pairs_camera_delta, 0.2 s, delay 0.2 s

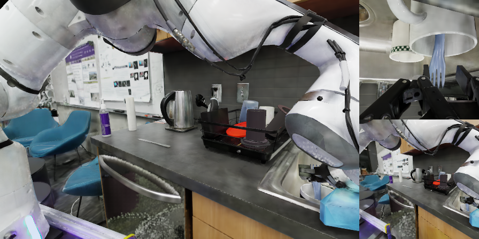R 370 157 455, 32 41 85, -93 -5 37, 41. Camera 394, -3 -98 -19

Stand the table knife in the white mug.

position x=-37 y=-57 z=-46 rotation rx=-5.7 ry=+1.7 rz=+3.0 grip=+40
